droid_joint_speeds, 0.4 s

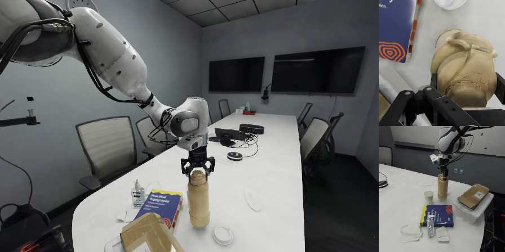R joints -23 30 2 -106 -3 137 122, 602 -240 256, 1 0 -100, 60 -80 1, 70. Camera 104 -516 653, 81 52 -27, 53 -85 -1

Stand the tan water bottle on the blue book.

[0.00, -0.26, 0.18, -0.22, -0.06, -0.04, -0.48, 0.40]
